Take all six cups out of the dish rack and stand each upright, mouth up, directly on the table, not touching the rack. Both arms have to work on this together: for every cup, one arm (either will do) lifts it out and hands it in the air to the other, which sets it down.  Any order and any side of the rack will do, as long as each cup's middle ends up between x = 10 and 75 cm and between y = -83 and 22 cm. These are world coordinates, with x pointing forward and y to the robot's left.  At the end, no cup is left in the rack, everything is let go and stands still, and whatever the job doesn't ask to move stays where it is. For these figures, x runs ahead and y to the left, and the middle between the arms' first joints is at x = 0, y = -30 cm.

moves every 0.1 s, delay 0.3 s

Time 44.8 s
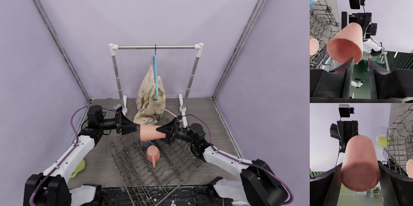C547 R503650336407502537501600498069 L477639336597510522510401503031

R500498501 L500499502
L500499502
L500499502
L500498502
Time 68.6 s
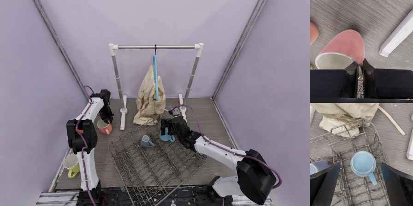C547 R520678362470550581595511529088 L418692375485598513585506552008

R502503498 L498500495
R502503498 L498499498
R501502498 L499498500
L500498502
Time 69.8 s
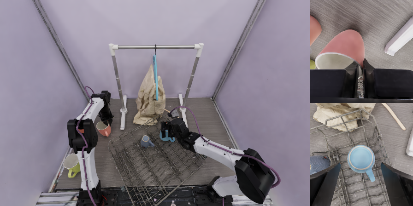C547 R522681360471554579595507530088 L418693373484598508586510551008

hold
R498507503 L500503499
R497516506 L500505499
R495528510 L500508499
R492536514 L501512499498499500492
R490530515 L501514499
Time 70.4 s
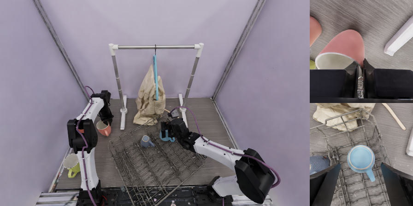C547 R522682360471554579595507530088 L418693373484598509586509551008

R489520516504500503500 L501515499
R490503515505500504500 L500512499
R491495514506500505500 L500509499
R493492511505500504500 L500508498
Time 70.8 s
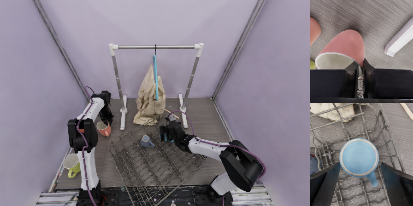C547 R521697361473560576595505530088 L418694373484598507586510551008

R494492509505499504500 L500508497
R496495507503499503460 L500508497499499500524
R496495507503500502460 L500508496499499500524
R497497506502499502460 L500506497499499500522
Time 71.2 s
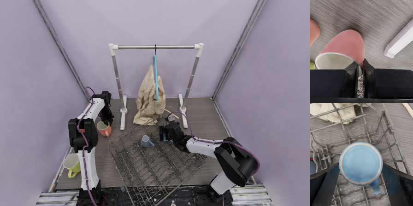C547 R519697363472557577595506530088 L418695374484598508586510551008

R497497506502499502460 L501505499
R497490506502499502460 L501495501
R498483505502500502460 L501488501
R500463505 L501472501
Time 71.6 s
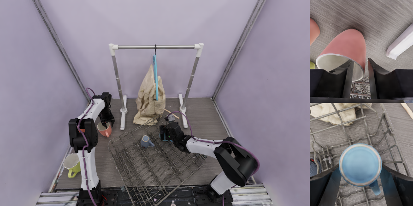C547 R519697363472556578595506530076 L418697372483598506585511551031

R502444505 L501456501
R502429504501501508490 L503449500502501495500
R500415506503502514490 L504454494501502490500
R498428507505502515490 L505474488497502491500
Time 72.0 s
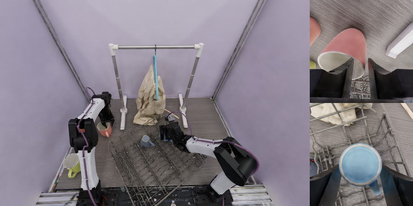C547 R519697363472558577595506530076 L418693373483598507585511551031

R494438502503503519490 L511477484498504484500
R490448496501503522490 L517475483501505479500
R487452491500504526490 L529470480505507473500
R483447491502505530490 L536465475508508471500
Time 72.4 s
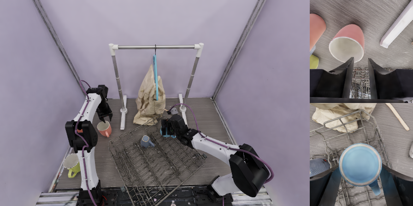C547 R520681363469556577595513529076 L418682374488599510586505551031

R480444490504506533490 L542461473510509469500
R479450488503506533490 L546461477512509469500
R478456485502506533490 L546464480512509468500
R477458485502505534490 L546467480512508468500
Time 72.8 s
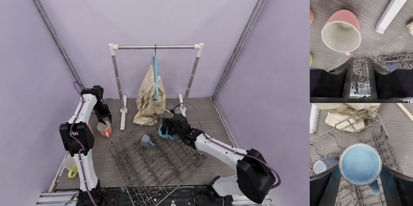C547 R518675359462555574592531524076 L425676366510599512587485548031

R475455485503505535490 L547467481512508467500
R475450486504505536490 L547464481512508467500
R475447488505505536490 L547461482513508466500
R475446488506505537490 L547460481513509466500
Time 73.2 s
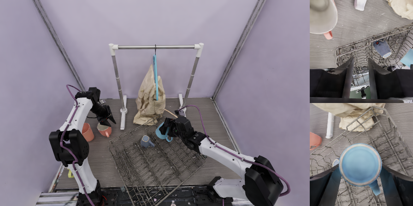C547 R516674355457552574586548516076 L435670360532593518583463542031

R476446488505506537490 L547460479513509466500
R477446487505506537490 L548459479513508465500
R478444489505507537490 L548458479513508465500
R481443490505508537490 L549456479513508465500
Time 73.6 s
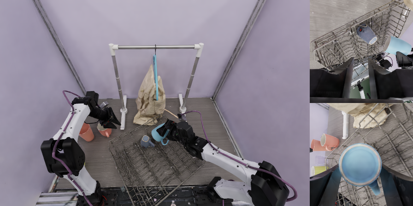C547 R510670348448543574571570509076 L447663352558578524571438533031

R482442490505508537490 L549454479513509464500
R485442491505509537490 L546454479512509465500
R489445495506508532490 L534460485510508472500
R492446497506508530490 L530461488510507474500
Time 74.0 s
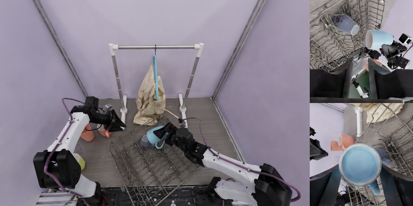C547 R505667343443535574557582504076 L457657346574562527556421526031

R494447498506507529490 L525464489509507476500
R494448497506507528490 L524468486508508477500
R495451497506506526490 L520469488508508480500
R496452498506505525490 L517469490508508481500
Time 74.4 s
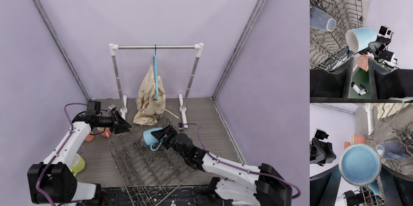C547 R501664339441527576541591499076 L467651342586542529539409518031

R498454499506505525490 L515472490508508482500
R499456499505505524490 L513474489508508482500
R498457498505505523490 L512475488508509483500
R498458499505504522490 L510474488508509485500
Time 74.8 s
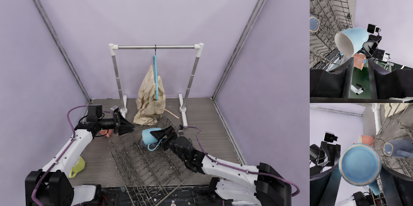C547 R499661337441521578530595497076 L472647340591528529525404514031

R498460499505504522490 L510474488509509486500
R499463500504504522490 L509476487509509486500
R499466500504504519490 L507479487508508489500
R499467500504503517490 L505481488508507492500
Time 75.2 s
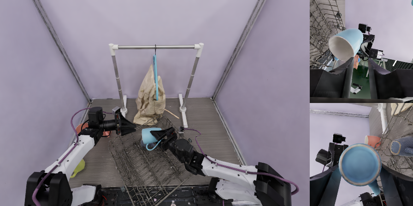C547 R499658336441514580519598496076 L475645340595515529512401511031

R500467501505503515490 L503483490507507495500
R501467501505502514490 L502487490506506497500
R501469501505502512490 L502491489504506498500
R501471501504502512490 L502494490503506499500
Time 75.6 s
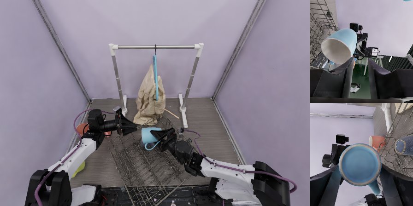C547 R498657336442511581513599495076 L477641339596506528504400506031

R501472500504501511490 L501495491503505499500
R500476500504501509490 L501496493502504499500
R500481500503500506490 L500497496
R500486499503500504490
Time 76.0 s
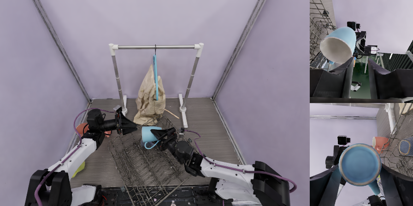C547 R498654336443507582507600496076 L477640337597504524503400504031

R500490499
R500493500
R500496500 L500502501
L500502501
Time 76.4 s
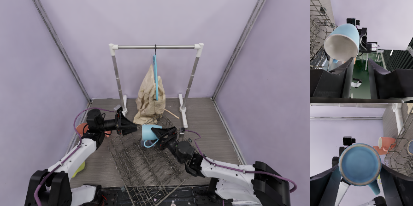C547 R498650336443502582502600498076 L477639336598503522502400502031

L500501502
hold
hold
hold
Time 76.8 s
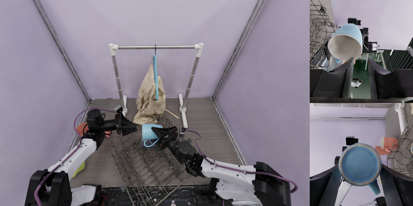C547 R499649336443501582501600499076 L477639336598503522503400502031

hold
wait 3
R499502500
R499503500
R500502500
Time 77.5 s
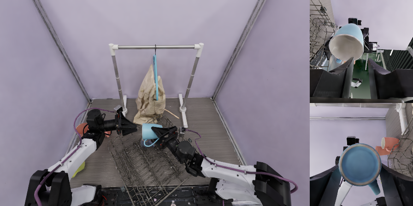C547 R498649336443501582500600499076 L477639336598503522503400502031

R500502500
hold
hold
hold
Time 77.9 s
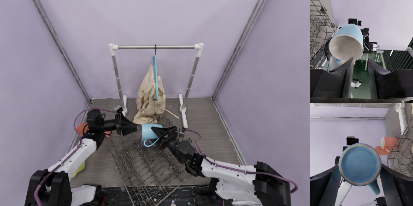C547 R498649336443502582501600499076 L477639336597503522503400502031

L508500500
L517499500
L529499500500501501500
L536499501
L533498504
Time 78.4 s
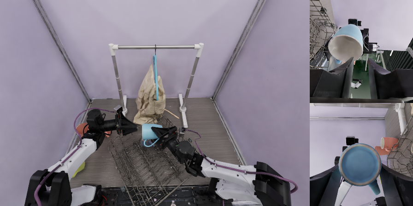C547 R498649336443502582501600499076 L479639336598503522503400503031

L527498506
L516498507502497500500
L509496507502497500500
L504496506503498500468
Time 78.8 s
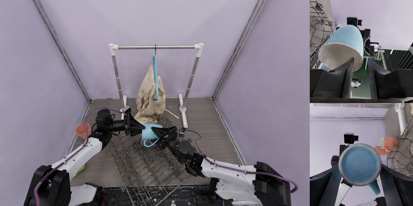C547 R498649336443502582501600499076 L490640334598505518504400504031

L503495504503499499468
L502496503502500499480
L502497502502500499494
L502497502502500499494
